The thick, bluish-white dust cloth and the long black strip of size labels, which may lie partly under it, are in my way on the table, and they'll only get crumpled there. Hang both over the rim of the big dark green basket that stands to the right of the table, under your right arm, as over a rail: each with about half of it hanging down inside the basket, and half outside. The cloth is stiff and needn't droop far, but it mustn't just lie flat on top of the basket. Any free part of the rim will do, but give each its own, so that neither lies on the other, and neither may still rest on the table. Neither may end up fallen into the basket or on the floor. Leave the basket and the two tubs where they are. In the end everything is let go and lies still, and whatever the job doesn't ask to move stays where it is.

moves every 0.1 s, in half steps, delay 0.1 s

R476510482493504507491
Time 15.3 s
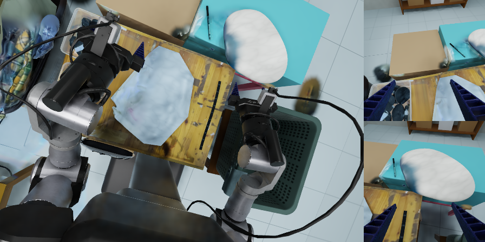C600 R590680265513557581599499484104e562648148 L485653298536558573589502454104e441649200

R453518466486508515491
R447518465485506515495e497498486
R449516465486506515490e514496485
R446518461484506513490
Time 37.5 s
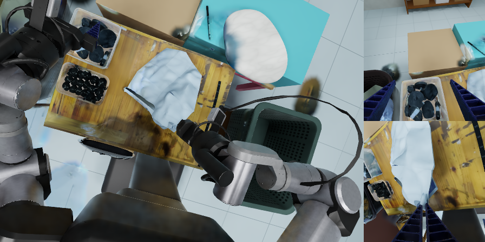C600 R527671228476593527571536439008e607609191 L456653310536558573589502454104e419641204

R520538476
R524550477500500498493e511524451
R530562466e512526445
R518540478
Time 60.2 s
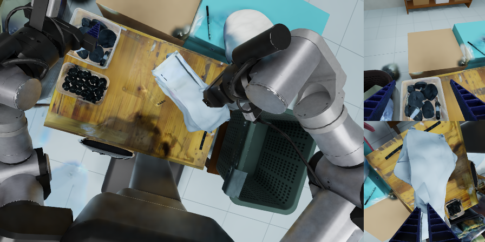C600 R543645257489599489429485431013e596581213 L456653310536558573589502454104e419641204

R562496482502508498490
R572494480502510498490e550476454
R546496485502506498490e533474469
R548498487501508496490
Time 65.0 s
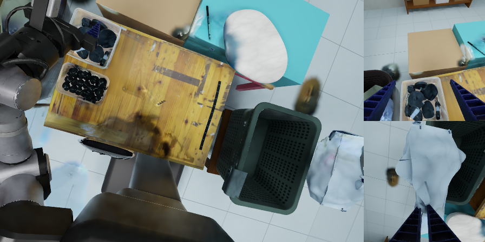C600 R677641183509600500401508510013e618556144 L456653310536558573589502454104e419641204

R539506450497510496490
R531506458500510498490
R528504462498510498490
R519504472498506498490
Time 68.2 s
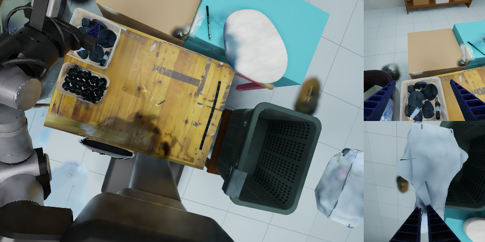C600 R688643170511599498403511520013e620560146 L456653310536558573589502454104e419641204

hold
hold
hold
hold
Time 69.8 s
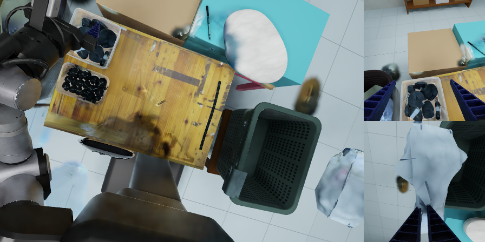C600 R688643170511599498403511520013e620560145 L456653310536558573589502454104e419641204

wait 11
R496522499500502498490
R492544500
R486556499
R486556501498500498490
R484556503
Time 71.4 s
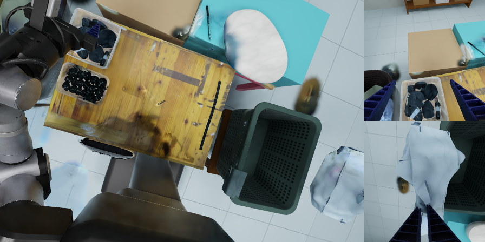C600 R686652169513599497403513521013e620560145 L456653310536558573589502454104e419641204

R482552503
R478542504
R471536509500500498490
R471532509
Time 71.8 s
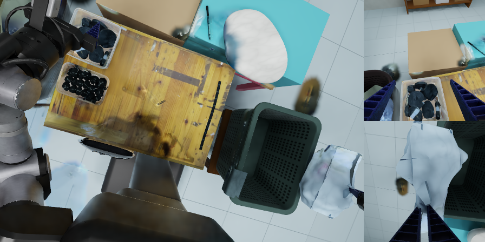C600 R682661170514599496403514521012e620560144 L456653310536558573589502454104e419641204

R471532507500498498490
R478536504499500496490
R482540503499500494490
R484540503499498494490
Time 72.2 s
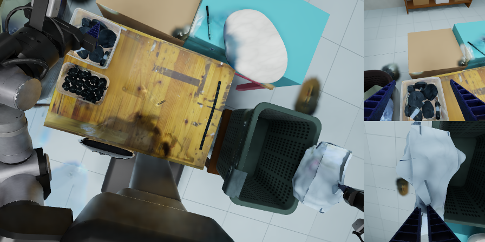C600 R678668171518598496404518521012e619559143 L456653310536558573589502454104e419641204

R485536505499498496490
R487530505
R491518504
R494516503500500498490
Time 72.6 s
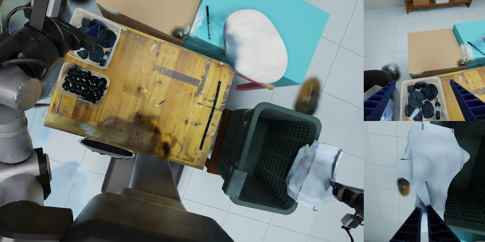C600 R676674171519598495404520521012e619560144 L456653310536558573589502454104e419641204

R496516503
R491518504500498498490
R494516503
R493516503
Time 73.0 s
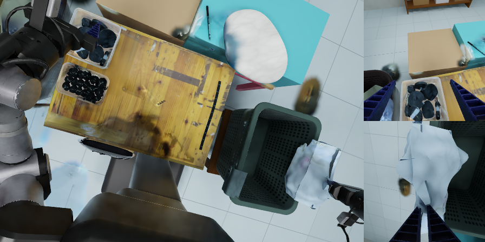C600 R675676172522598495405522521012e620561144 L456653310536558573589502454104e419641204

R494516503500500498490
R494512503
R493508503
R498504502
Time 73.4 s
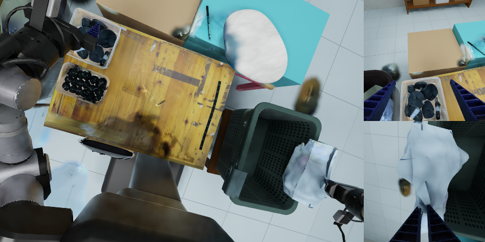C600 R675678172523597495405523521012e620562144 L456653310536558573589502454104e419641204

hold
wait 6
R498504502500500498490
R496510503499500496490
R492514501499498496490
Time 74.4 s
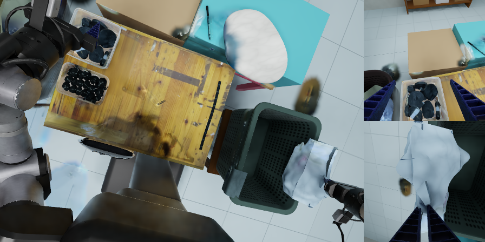C600 R675680172525597495405525521012e620562144 L456653310536558573589502454104e419641204

R494514501499498496490
R494512501499500496490
R492512501499500496490
R492512501499498496490
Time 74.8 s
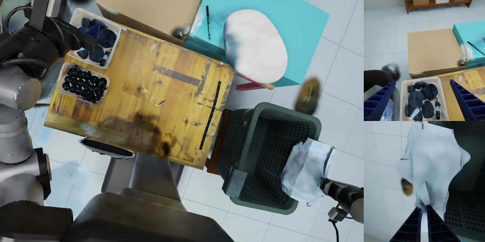C600 R674682172528596494406529520012e620563145 L456653310536558573589502454104e419641204

R492514501497498496490
R494512501497500496490
R494512501499500496490
R494512501499498496490
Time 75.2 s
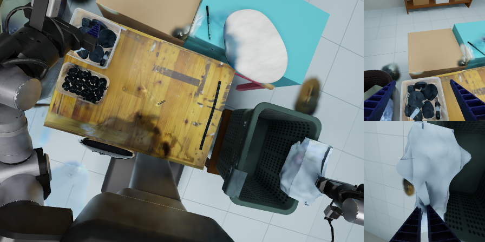C600 R674684173531595493407532520012e621564145 L456653310536558573589502454104e419641204

R492514501499498496490
R493514503499500496490
R492514501499500496490
R494512501497500496490
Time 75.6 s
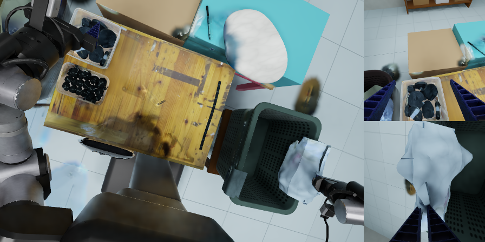C600 R673687173535594493409535520012e621566146 L456653310536558573589502454104e419641204

R494512499497498496490
R494512503499498496490
R492512501499500496490
R492512501499500496490
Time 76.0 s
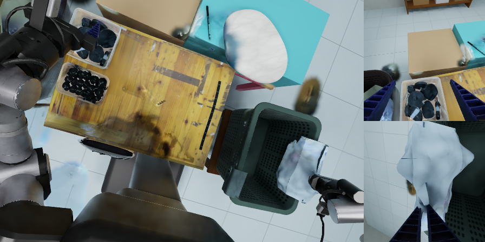C600 R672689174538592493410539520012e622567146 L456653310536558573589502454104e419641204

R492514500497498496490
R494514499497500496490
R494512501499500496490
R494512501499498494490
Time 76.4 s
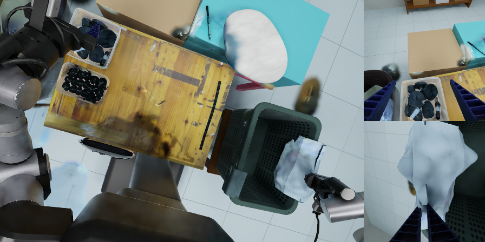C600 R671691174541591492411542519012e622569147 L456653310536558573589502454104e419641204

R492514500
R492514501497500496490
R494512501
R493512503499500496490
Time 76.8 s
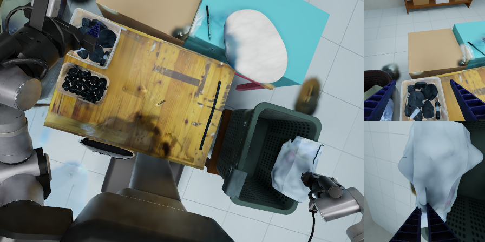C600 R671694174544589491413545518012e623572148 L456653310536558573589502454104e419641204

R496506503
R494504503
R496500503
hold
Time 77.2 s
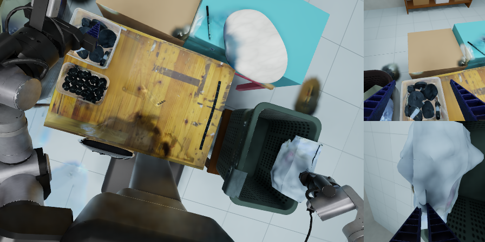C600 R670695174545589491413546518012e623573148 L456653310536558573589502454104e419641204

hold
hold
hold
hold
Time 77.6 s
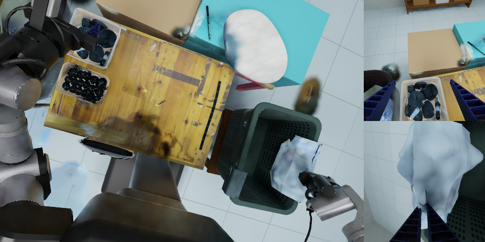C600 R670695174545589491413546518012e623573148 L456653310536558573589502454104e419641204

hold
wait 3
R502500500
R506498499
R506496499
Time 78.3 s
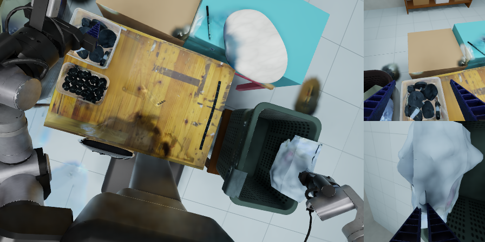C600 R670695174545589491413546518012e623573148 L456653310536558573589502454104e419641204

R508494499
R506496499
R506498499
R504498499500500500516
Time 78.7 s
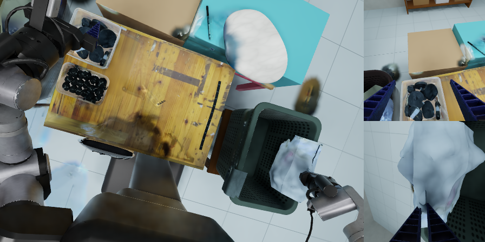C600 R671694174545589491413546518012e623572148 L456653310536558573589502454104e419641204

R504498499500500500516
R504498499500500500513
R504498497
hold
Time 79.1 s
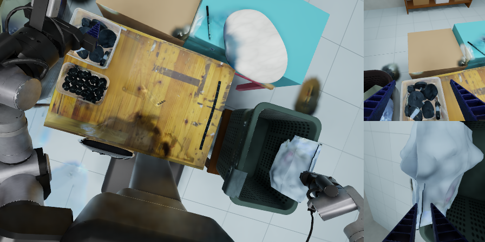C600 R671694174545589491413546518027e623572148 L456653310536558573589502454104e419641204

hold
hold
R488474500
R474448505
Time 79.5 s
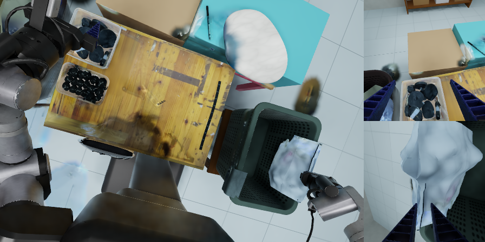C600 R670690173545589490413546518027e622569147 L456653310536558573589502454104e419641204

R466444513500496500500
R461450518500492500500
R459466520496484501500
R458482526494474503500
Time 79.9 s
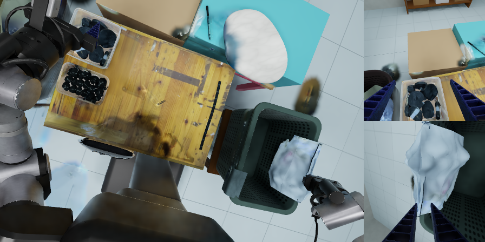C600 R663682175546589492412546512027e620562144 L456653310536558573589502454104e419641204

R457494528494468503500
R457500528492466501500
R455504529493464503500
R453504531493464503500
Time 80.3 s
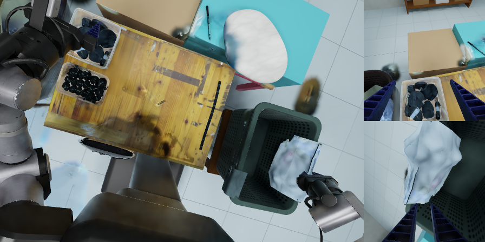C600 R655681181545589498411545488027e620561143 L456653310536558573589502454104e419641204

R453504529493464503500
R453502531493464503500
R453504531493464503500
R453504531493462503500
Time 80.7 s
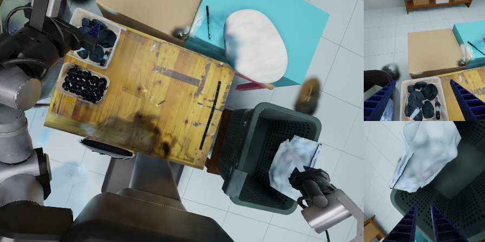C600 R645682187543590505419541459027e620561144 L456653310536558573589502454104e419641204

R453504529492464501500
R455502531492464501500
R451502532493462503500
R453502531493464503500
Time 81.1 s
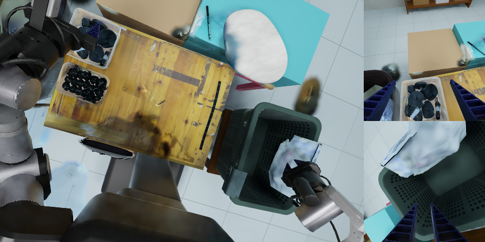C600 R636683193540591510433536436027e620563145 L456653310536558573589502454104e419641204

R453504531493464503505
R455504531494466503505
R453502529493466503500
R453502529493464503500
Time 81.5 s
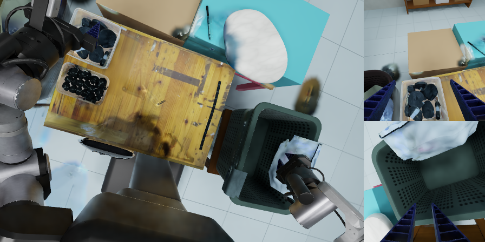C600 R627683198534593514452531418031e621565147 L456653310536558573589502454104e419641204

R453502531493464503500
R452504527493464503500
R453502531494464503500
R455504529492464501500
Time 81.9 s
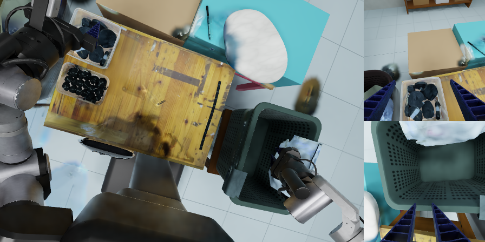C600 R619684203529594517472525407031e622568150 L456653310536558573589502454104e419641204

R453506531492464501500
R453506531493464503500
R455506529493464503500
R457506530492466501500e503536518
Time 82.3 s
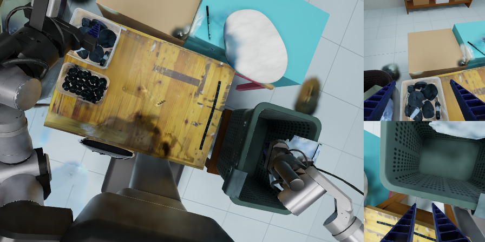C600 R608686209522596518501518402031e623573155 L456653310536558573589502454104e419641204

R457508528493466503500e504540520
R455512529493466503500
R458514528492466501500
R455512529494464503500
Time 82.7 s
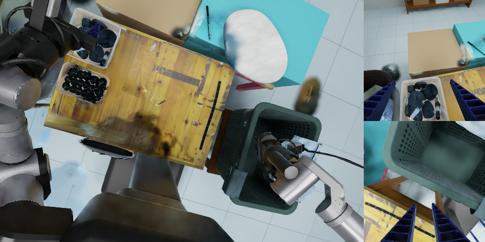C600 R600688214516597517524513404031e623580160 L456653310536558573589502454104e419641204

R458514526492464501500
R456516525490466502500
R456516527493466503500
R458518526493464503500
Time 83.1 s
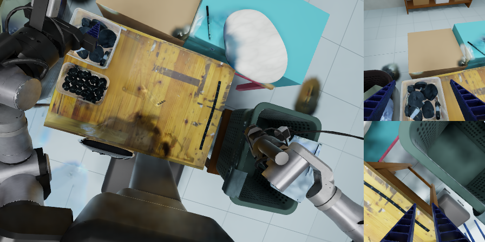C600 R591691220510598515548508413031e622586169 L456653310536558573589502454104e419641204

R458520524492464501500
R458520526492466501500
R456520525490466502500
R458520526490466502500
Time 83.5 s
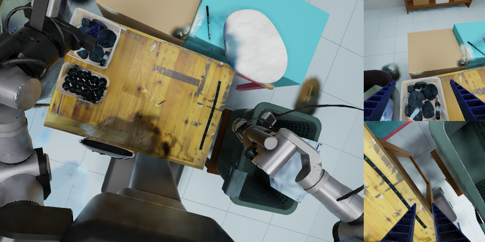C600 R582695225505599511570504429031e619592178 L456653310536558573589502454104e419641204

R458520526492464501500
R460520526492464501500
R461520521492468501500e471534540
R469516520494474501500e473530531
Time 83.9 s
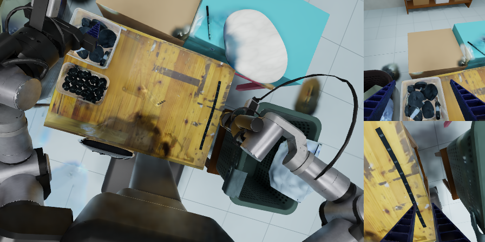C600 R573699230502600506586501449031e614597188 L456653310536558573589502454104e419641204

R472512515494480501500
R484506511498490500500
R487506507498492500500
R487508507496488501500
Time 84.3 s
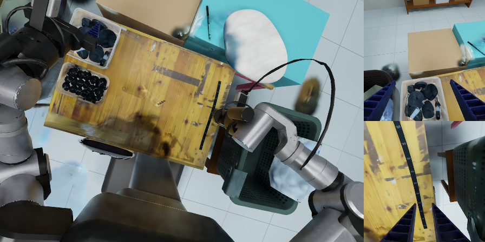C600 R569701232501600503591501459031e610601192 L456653310536558573589502454104e419641204

R483506507496488501500
R489506506498490500500
R489506504498490500500
R487506505498492500500
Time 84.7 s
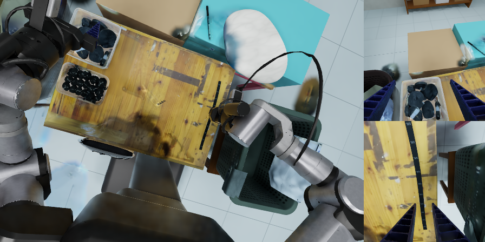C600 R566702234500600502594501467031e608602195 L456653310536558573589502454104e419641204

R487506505496492501500
R493504503498494500500
hold
hold
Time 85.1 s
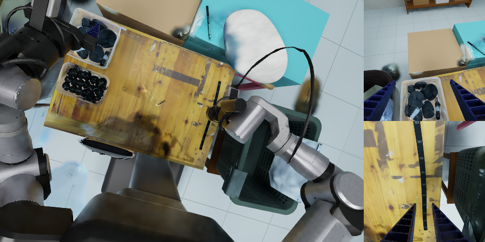C600 R565703235500600501595501469031e606604197 L456653310536558573589502454104e419641204

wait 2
R498520500
R498534502
R502530498498500500500
R504524499
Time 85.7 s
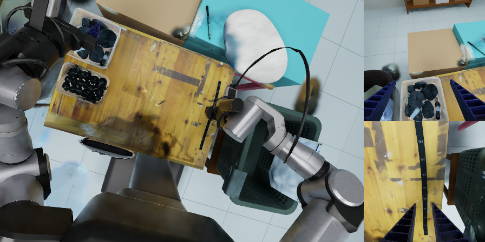C600 R565707235499600501595501470031e605605197 L456653310536558573589502454104e419641204

R502524502
R502522500
R502518500498498500500
R502510500
